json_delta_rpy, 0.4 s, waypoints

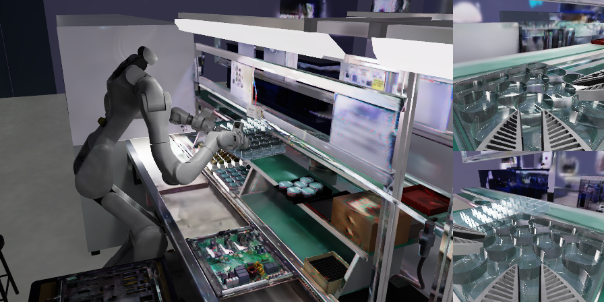R 542 97 260, 62 71 -33, 75 -66 0, 26. L 523 224 261, 81 -50 -30, -52 -85 0, 26. Camera -308 -1707 937, 36 87 -34, 93 -38 0

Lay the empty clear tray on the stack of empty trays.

{"right": {"position": {"x": 17.8, "y": 1.3, "z": -8.0}, "rotation": {"roll": 0.2, "pitch": -0.5, "yaw": -0.1}, "grip": 0.41}, "left": {"position": {"x": 16.0, "y": 2.1, "z": -6.0}, "rotation": {"roll": -0.1, "pitch": -0.4, "yaw": -0.2}, "grip": 0.42}}
